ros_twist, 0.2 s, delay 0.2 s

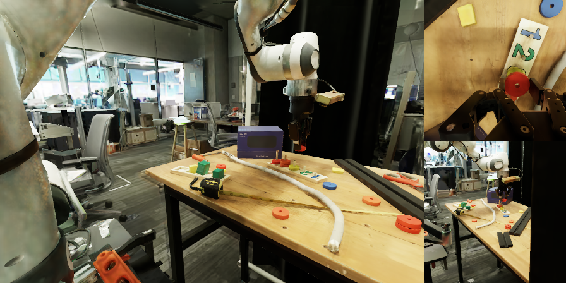R 729 61 98, 6 0 -100, -99 -10 -6, 36. Camera 53 -282 267, 63 75 -21, 76 -64 -2

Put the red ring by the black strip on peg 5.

twist: {linear: {x: 0.008, y: 0.104, z: -0.006}, angular: {x: 0.00, y: -0.06, z: -0.10}}
gripper: {position: 0.022}
